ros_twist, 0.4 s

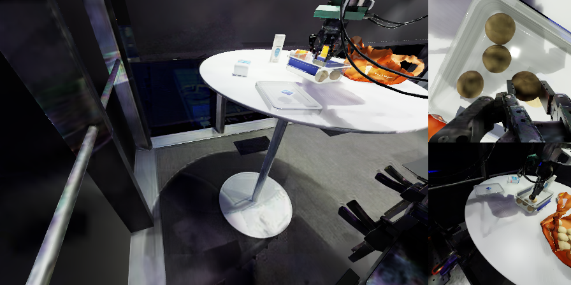R 679 -235 57, 0 0 -100, 95 32 0, 33. Camera 300 522 226, 63 -44 -64, -54 -84 4

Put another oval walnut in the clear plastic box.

twist: {linear: {x: 0.001, y: 0.000, z: 0.000}, angular: {x: 0.01, y: 0.00, z: 0.00}}
gripper: {position: 0.000}
